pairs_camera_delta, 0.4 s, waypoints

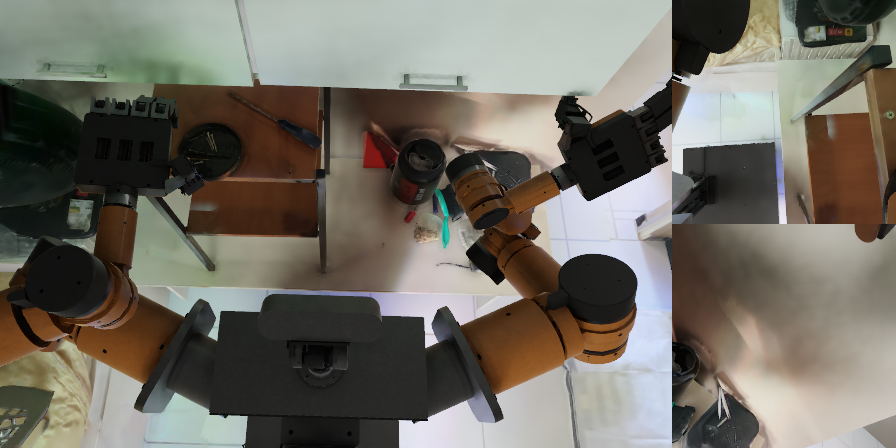R 509 -242 925, 1 -72 69, -100 -3 -2, 150, tips -94 -46 167, -184 -207 115, -160 -231 111, -38 -91 43, -19 -109 35. L -296 -121 870, 2 22 98, -60 -78 18, 86, tips -96 66 156, -128 155 152, -103 174 151, -37 91 42, -19 109 35. Camera 1515, 2 -36 -93

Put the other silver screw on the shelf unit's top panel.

R: index index_x=+0 index_y=+0 index_z=+0 middle middle_x=+0 middle_y=+0 middle_z=+0 little little_x=+0 little_y=+0 little_z=+0 | L: position x=-2 y=-2 z=+1 rotation rx=+0.9 ry=+0.6 rz=-1.3 grip=-1 thumb thumb_x=+0 thumb_y=+0 thumb_z=+0 index index_x=-1 index_y=+1 index_z=+0 middle middle_x=+0 middle_y=+0 middle_z=+0 ring ring_x=+0 ring_y=+0 ring_z=+0 little little_x=+0 little_y=+0 little_z=+0
